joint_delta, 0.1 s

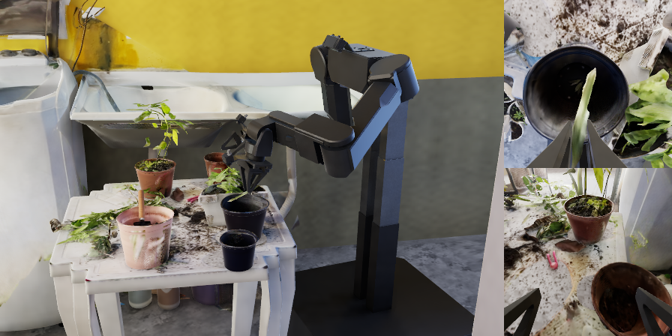R joints 13 6 -3 -122 -6 -2 41, 377 -239 130, 93 -2 -38, -2 -100 1, 99. L joints 66 -34 -80 109 79 84 -70, 442 164 154, 20 -2 -98, 20 -98 6, 16. Camera 978 1692 805, -32 -88 -34, -94 34 0

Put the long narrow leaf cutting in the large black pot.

R499498502498503499502499 L450529501410512504503496
